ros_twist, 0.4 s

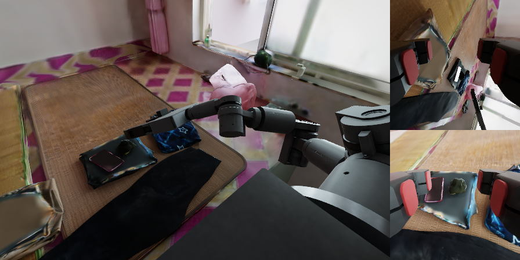R 759 -254 187, 78 35 -52, 28 -94 -21, 106. L 741 484 243, 64 -58 -50, 37 -34 87, 106. Base. Head -40 40. Camera 120 -37 705, 59 -49 -64, -64 -77 0

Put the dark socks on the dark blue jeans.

right_twist: {linear: {x: -0.007, y: 0.005, z: 0.000}, angular: {x: 0.00, y: 0.00, z: 0.01}}
right_gripper: {position: 0.106}
left_twist: {linear: {x: 0.000, y: 0.000, z: 0.000}, angular: {x: 0.00, y: 0.00, z: 0.00}}
left_gripper: {position: 0.106}
cmd_vel: {linear: {x: 0.000, y: 0.000}, angular: {z: 0.000}}
head: {pan: 0.00, tilt: 0.00}
